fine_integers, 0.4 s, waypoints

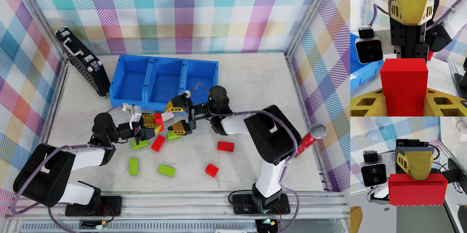R 257 21 196, -26 97 0, -26 -7 -96, 95. L 248 65 184, 26 -96 -3, -92 -26 29, 31. Camera -165 -12 950, 50 1 -87, -1 -100 -2
25682,2083,19605,-15869,81,4201,9540,24806,6461,18361,15206,-8409,11732,3071

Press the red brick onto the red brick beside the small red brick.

25672,2283,19205,-15870,140,4137,9540,24442,6563,19211,14818,-8513,12034,0
